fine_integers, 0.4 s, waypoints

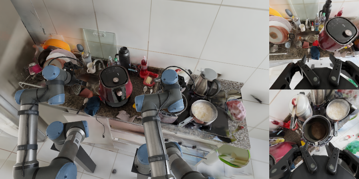R 335 -367 360, 31 -9 -95, -67 -73 -15, 77. L 291 225 377, 51 -1 -86, -2 -100 -1, 87. Camera -301 -312 1227, 59 15 -79, 25 -97 0
33453,-36701,36012,-28426,11493,-5123,7721,29058,22478,37694,-30283,374,-8315,8728

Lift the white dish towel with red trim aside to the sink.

30464,-36989,32038,-23922,18925,-2933,6671,24836,11881,32181,-30349,832,-8601,8728
